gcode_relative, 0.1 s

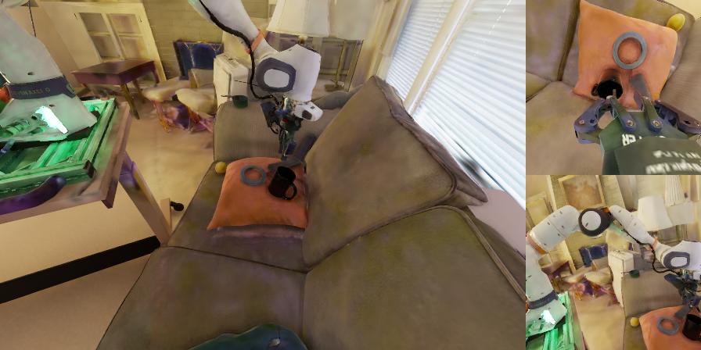R 648 -224 249, -15 0 -99, 23 97 -3, 45. Camera 355 -744 685, 28 68 -68, 93 -37 1

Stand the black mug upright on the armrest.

G91 G1 X0.0 Y-0.5 Z0.3 A0.0 B0.0 C0.0 S45.7
